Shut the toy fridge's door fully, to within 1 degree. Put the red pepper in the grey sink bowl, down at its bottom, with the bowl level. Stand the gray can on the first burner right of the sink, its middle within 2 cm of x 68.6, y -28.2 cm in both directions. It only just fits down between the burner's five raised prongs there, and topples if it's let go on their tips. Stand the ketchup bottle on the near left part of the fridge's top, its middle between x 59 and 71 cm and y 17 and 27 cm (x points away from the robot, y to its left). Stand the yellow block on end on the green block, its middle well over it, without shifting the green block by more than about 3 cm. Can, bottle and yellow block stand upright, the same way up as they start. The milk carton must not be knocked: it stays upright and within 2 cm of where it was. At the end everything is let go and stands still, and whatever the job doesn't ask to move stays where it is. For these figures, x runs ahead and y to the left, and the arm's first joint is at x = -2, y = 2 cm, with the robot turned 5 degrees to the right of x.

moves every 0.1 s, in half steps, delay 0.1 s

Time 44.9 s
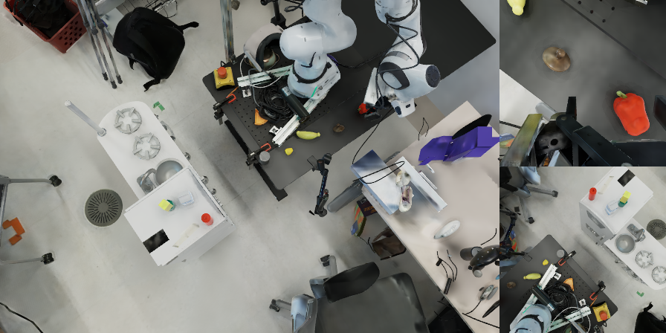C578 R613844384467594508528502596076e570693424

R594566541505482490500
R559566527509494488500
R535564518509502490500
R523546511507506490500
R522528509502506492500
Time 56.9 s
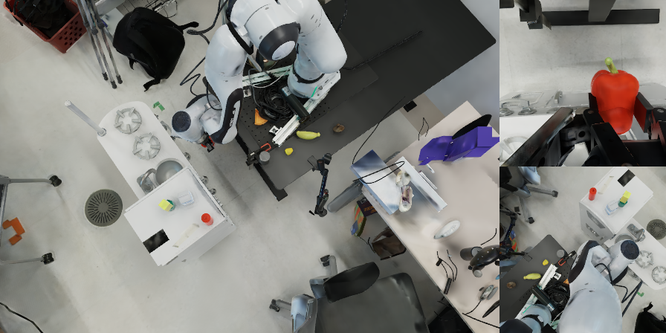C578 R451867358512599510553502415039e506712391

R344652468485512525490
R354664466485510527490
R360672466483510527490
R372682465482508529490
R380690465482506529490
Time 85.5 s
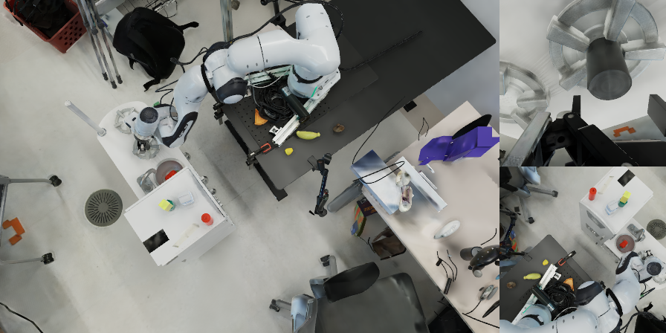C578 R364919372461592494512498401068e478794399

R559396527505502490500
R559418525505502490500
R555436521504502492500
R547456519502502494500
R539472516
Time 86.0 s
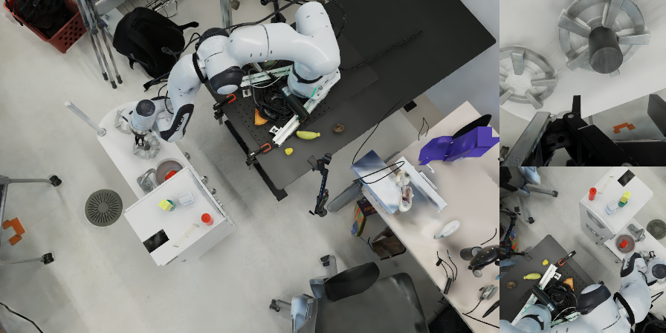C578 R368905374463593494512499401068e475774398

R533482514
R525486511
R521486511
R520488509
R518494507
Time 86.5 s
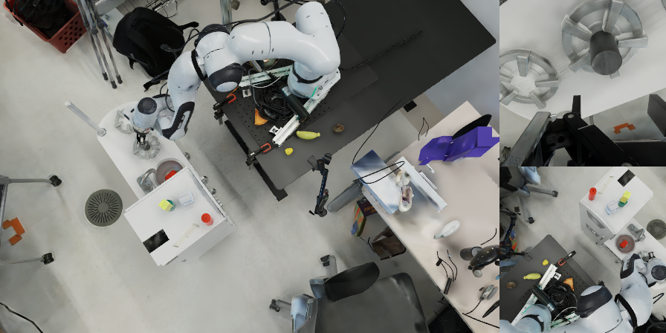C578 R370902375464593494512499401068e475769398

R516500505
R510504501
R504506498
R498506498
R496504498
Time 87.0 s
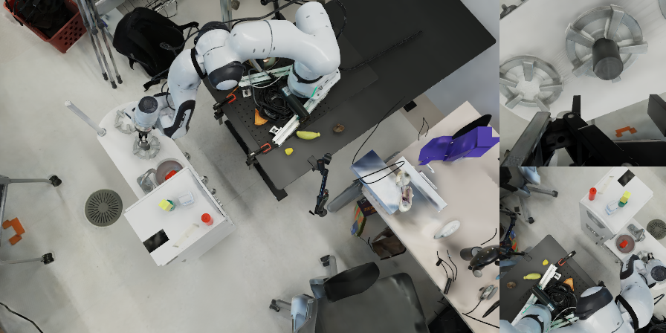C578 R373902376465594495511499401068e475766398

R494502498
R494502500
R494504500
R494504500
R494504498
R494504498
R494504498
R494504498
R494504498
R496504498
R498504498
hold
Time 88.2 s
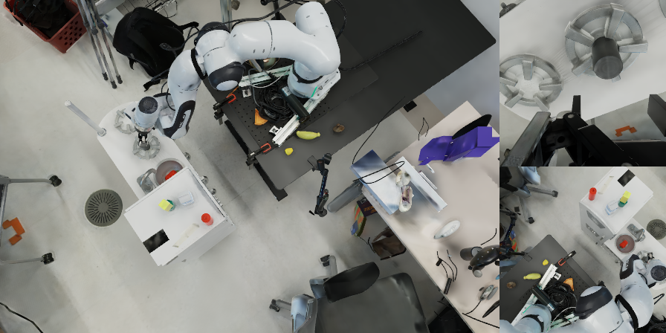C578 R372902376465593495511499401068e475766398

hold
hold
hold
hold
hold
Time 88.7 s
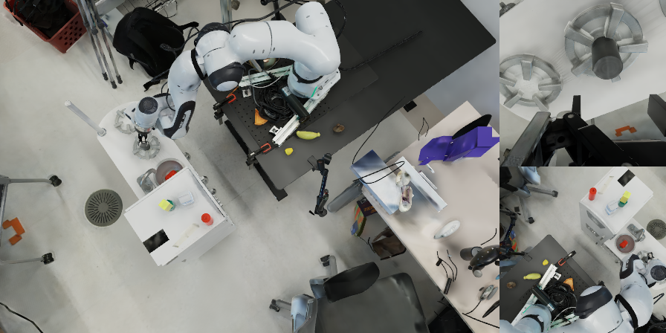C578 R372902376465593495511499401068e475767398

hold
hold
hold
hold
hold
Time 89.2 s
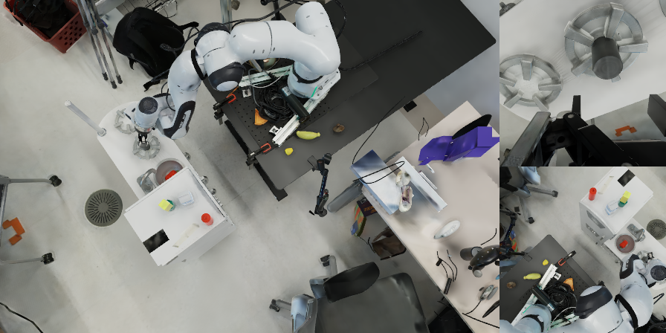C578 R372902376465593495511499401068e475767398

hold
hold
hold
hold
hold
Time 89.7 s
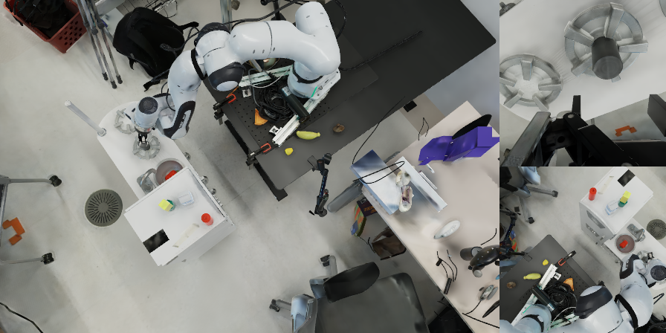C578 R372902376465593495511499401068e475767398

done
